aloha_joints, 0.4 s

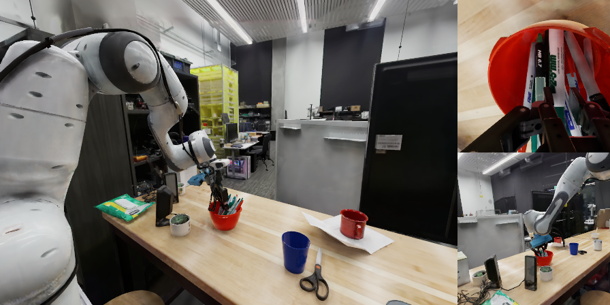R joints -8 16 15 -123 -38 133 62, 567 -4 78, 5 -37 -93, 48 82 -31, 24. Camera -33 -427 473, 82 54 -21, 55 -84 -2
[-0.143, 0.271, 0.262, -2.144, -0.659, 2.323, 1.077, 0.27]

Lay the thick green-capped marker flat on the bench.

[-0.147, 0.277, 0.262, -2.143, -0.661, 2.330, 1.081, 0.27]
